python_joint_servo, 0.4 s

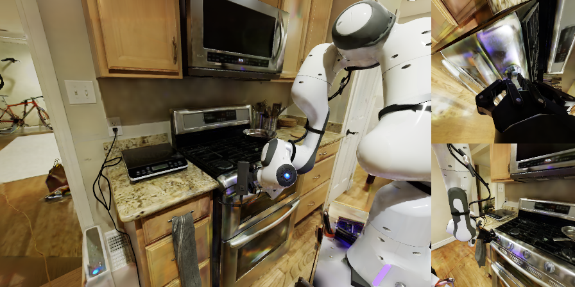R joints -57 27 42 -151 -147 122 -101, 483 -172 4, 65 -55 -53, 26 -50 83, 21. Camera 151 541 450, 56 -76 -32, -80 -60 1
arm.servo_j([-0.997, 0.468, 0.732, -2.629, -2.558, 2.125, -1.762])
arm.gripper.move(0.021)

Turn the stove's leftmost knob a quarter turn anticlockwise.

arm.servo_j([-0.873, 0.521, 0.626, -2.657, -2.663, 1.920, -2.021])
arm.gripper.move(0.000)
